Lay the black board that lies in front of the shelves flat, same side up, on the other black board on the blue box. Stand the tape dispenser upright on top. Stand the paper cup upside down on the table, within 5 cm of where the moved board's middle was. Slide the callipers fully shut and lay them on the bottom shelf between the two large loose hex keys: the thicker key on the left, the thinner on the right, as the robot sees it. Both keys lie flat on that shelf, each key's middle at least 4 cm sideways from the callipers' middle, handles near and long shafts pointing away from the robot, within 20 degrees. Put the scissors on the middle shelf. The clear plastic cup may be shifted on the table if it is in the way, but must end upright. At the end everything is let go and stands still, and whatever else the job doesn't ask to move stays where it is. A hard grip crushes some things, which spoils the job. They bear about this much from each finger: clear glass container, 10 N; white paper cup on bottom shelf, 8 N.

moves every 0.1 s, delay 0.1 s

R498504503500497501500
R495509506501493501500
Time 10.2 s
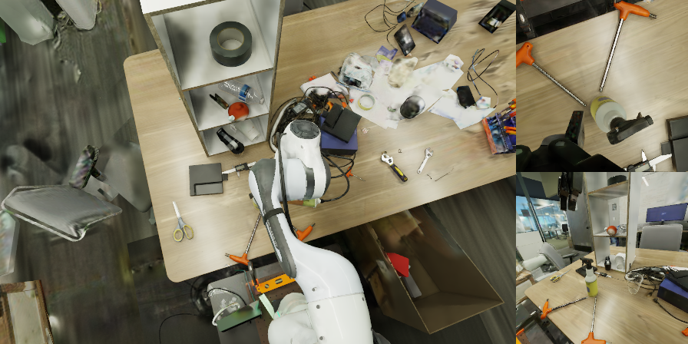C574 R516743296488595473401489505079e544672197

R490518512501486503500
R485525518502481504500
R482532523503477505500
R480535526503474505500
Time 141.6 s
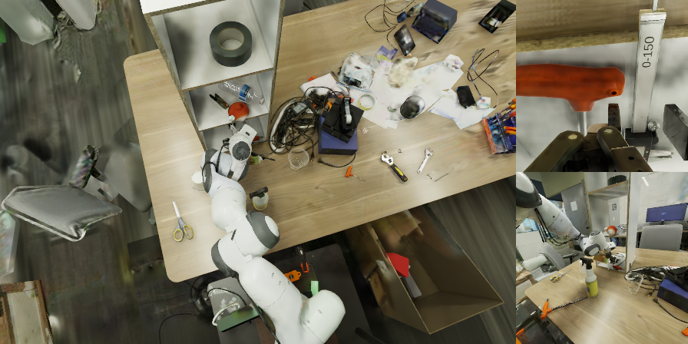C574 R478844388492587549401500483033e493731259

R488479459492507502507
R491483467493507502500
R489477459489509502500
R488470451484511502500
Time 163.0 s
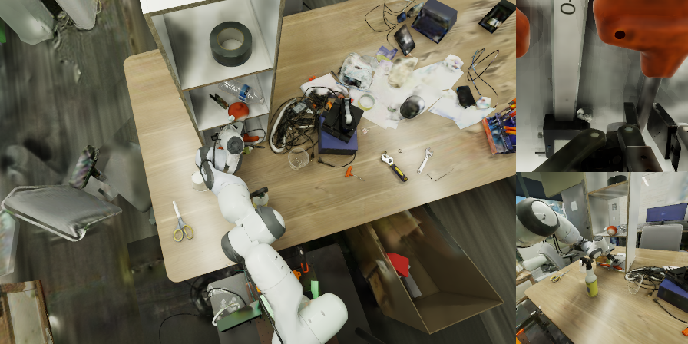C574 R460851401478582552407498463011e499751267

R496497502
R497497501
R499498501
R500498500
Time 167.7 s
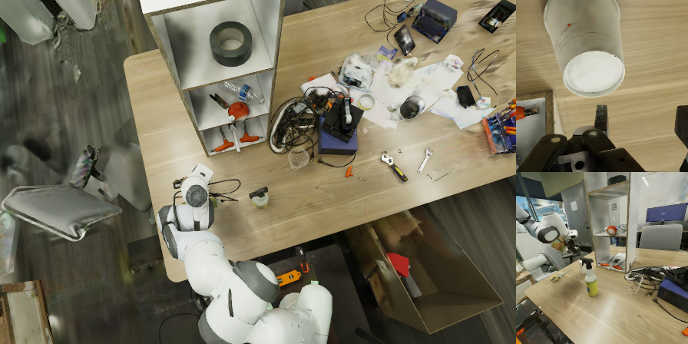C574 R431815329476589539404485474048e491695222

R488509466504500498500
R489511468505499497500
R489514470505499497500
R489516472506499497500
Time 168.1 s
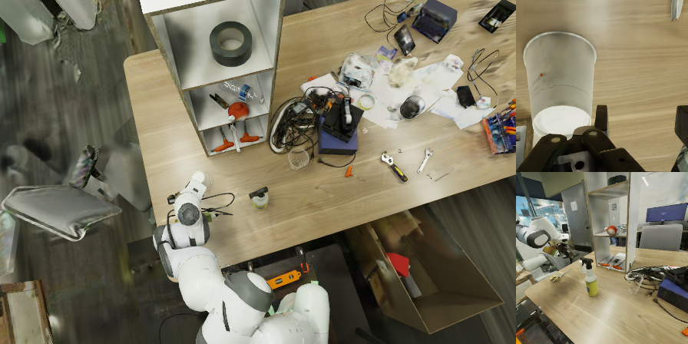C574 R426819315477589539405488471048e489695215

R489519475507499497500
R488521475507498497500
R487523475507498497500
R486523476507498497500
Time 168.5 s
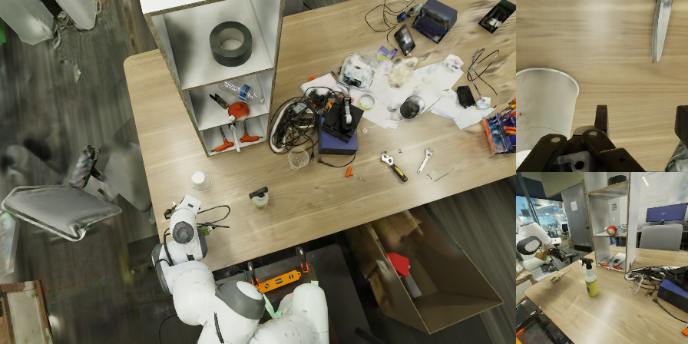C574 R423826302478589540406492467048e486697209

R489516487506500498500
R490514490506500499500
R491511494506501499500
R491510495506501500500
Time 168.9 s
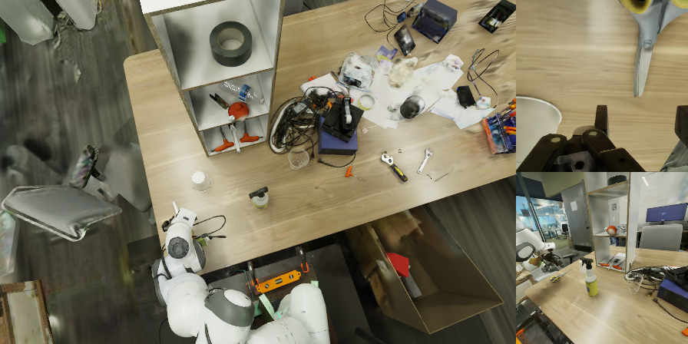C574 R420832293480589542407497463048e482700204

R491509495506501500500
R491507497506501500500
R493505501505502501500
R493502504505502501500
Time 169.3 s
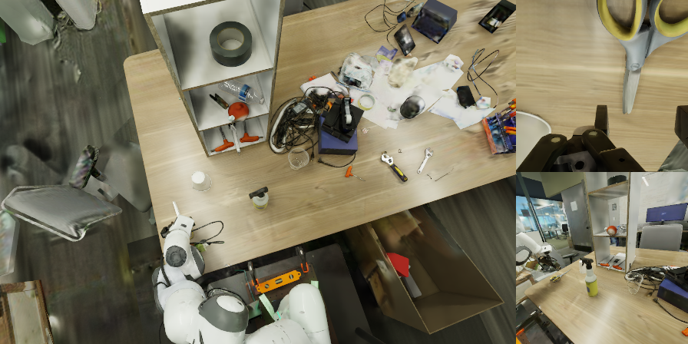C574 R418836288481588543408499461048e479703200

R494501506505502501500
R494501506504502501500
R493501505504502501500
R493501505505502502500
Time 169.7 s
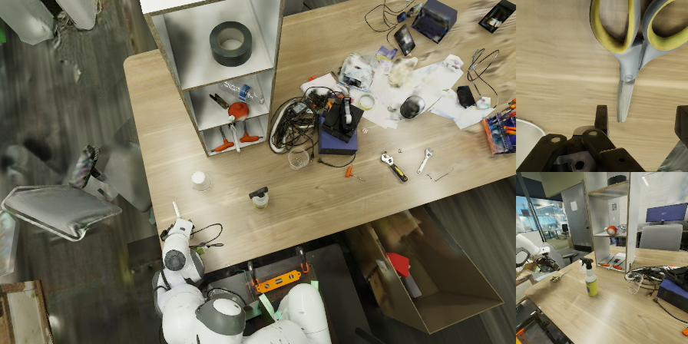C574 R418838285481588544409500460048e478704199

R493500507505503502500
R494499509504503502500
R495498510504503502500
R495496512504503502500
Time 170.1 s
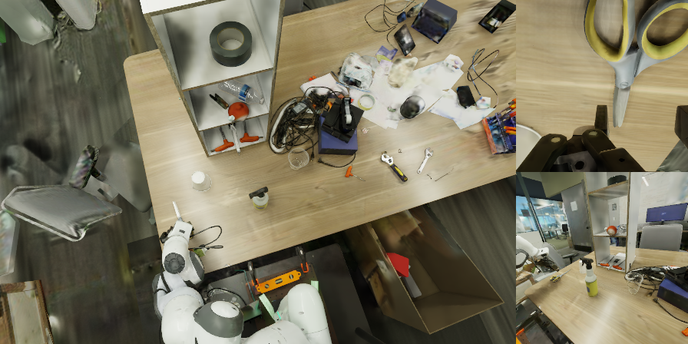C574 R417839284481588544409501459048e477705197

R495496512504503502500
R495496512504503502500
R494497510503502502500
R494499507
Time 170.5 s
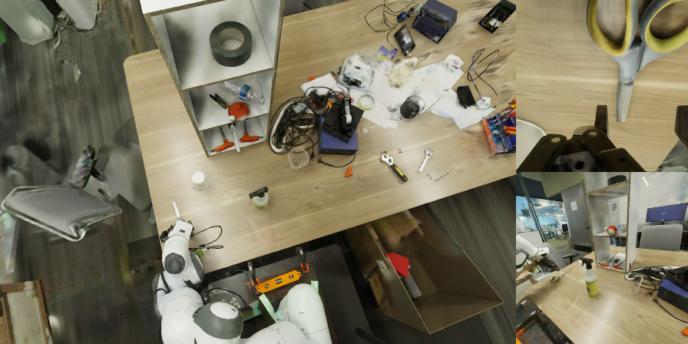C574 R417838285481587546408501461048e477706197

R495500505
R497500503
hold
hold
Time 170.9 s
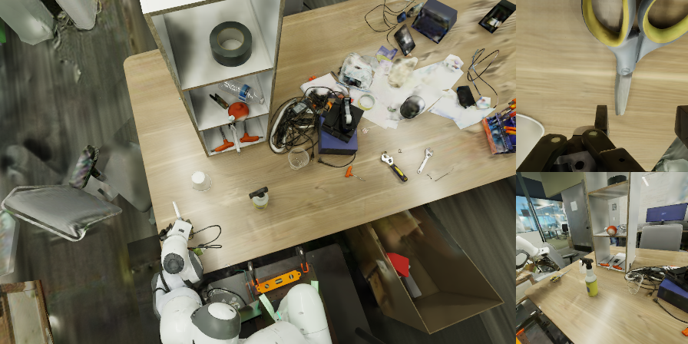C574 R416838287480586548408500462048e476707196

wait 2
R500506503
R499513506
R497523512
R496532518
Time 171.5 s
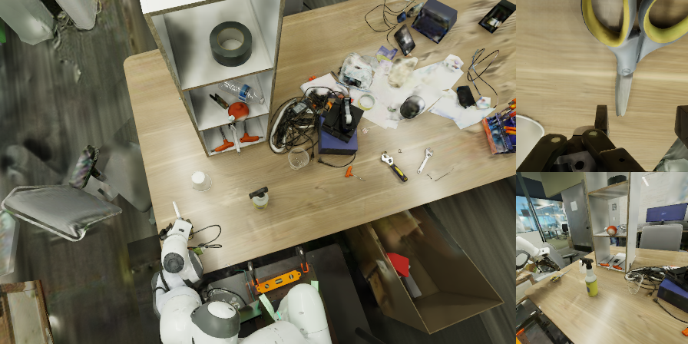C574 R416839287480586548407500462048e475708198

R495535519
R494535518
R493530513500497499500
R492526509500497499500
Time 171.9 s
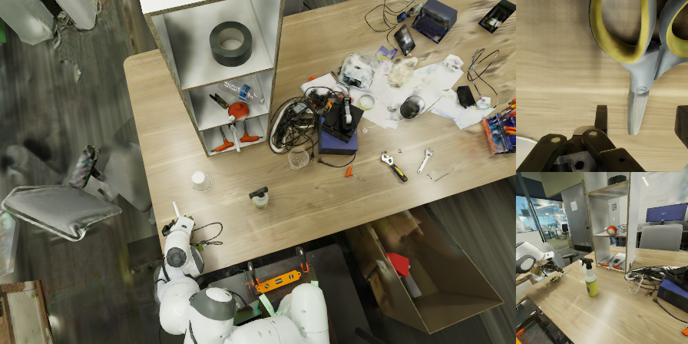C574 R416848292481586548407499464048e472714205

R491521505500496499500
R492518504500496499500
R493512503500496499500
R494507502500497499500
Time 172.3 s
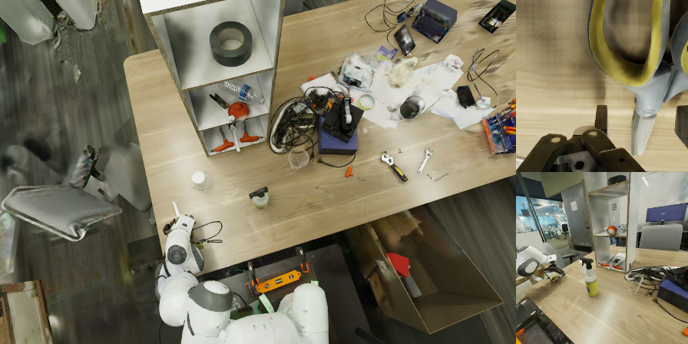C574 R415855294482586547407500464048e469719208

R495503502500497500500
R496501501500497500500
R497501500500497500500
R497501500500497499500
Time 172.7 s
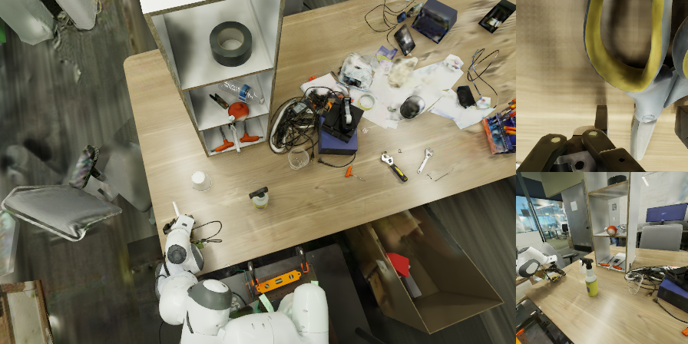C574 R415856294482586547407500464048e469721209

R497500500500497499460
R498500500500498499460
R499500500500499500460
R500500499500499500464
